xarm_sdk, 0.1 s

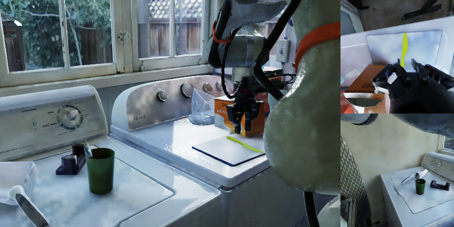R 465 -508 66, -2 0 -100, 23 97 0, 42. Camera -45 367 403, 67 -69 -28, -71 -70 0
arm.set_servo_cartesian([465.4, -508.5, 65.7, -179.8, -1.3, 166.4])
arm.set_gripper_position(420)

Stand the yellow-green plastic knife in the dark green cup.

arm.set_servo_cartesian([469.0, -512.1, 26.2, -179.9, -0.5, 165.6])
arm.set_gripper_position(422)
